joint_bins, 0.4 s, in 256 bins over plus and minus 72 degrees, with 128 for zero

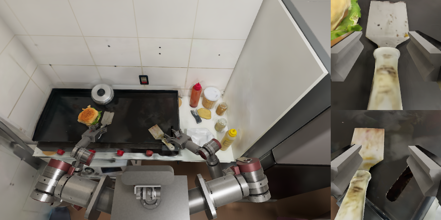R joints 119 -92 -100 -120 13 93 0, 394 -84 268, 64 48 -60, 60 -80 0, 52. L joints 83 91 -75 -126 17 83 -22, 471 395 235, 79 -8 -61, -10 -99 0, 50. Camera -148 -45 1383, 55 -1 -84, -1 -100 1

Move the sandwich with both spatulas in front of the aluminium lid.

128 128 128 128 128 128 128 163 118 124 131 124 124 141 126 160
